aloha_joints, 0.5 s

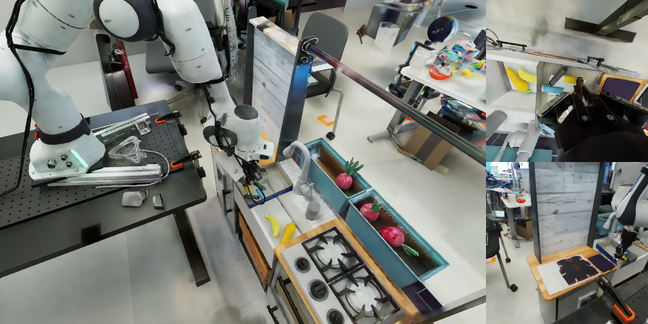R joints -20 53 1 -114 12 171 -44, 528 -190 25, 6 2 -100, -23 97 0, 14. Camera 272 -754 811, 25 63 -74, 93 -38 0
[-0.341, 0.933, 0.010, -1.991, 0.205, 2.988, -0.766, 0.17]

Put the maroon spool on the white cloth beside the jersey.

[-0.330, 0.797, 0.001, -2.088, 0.202, 2.950, -0.765, 0.00]
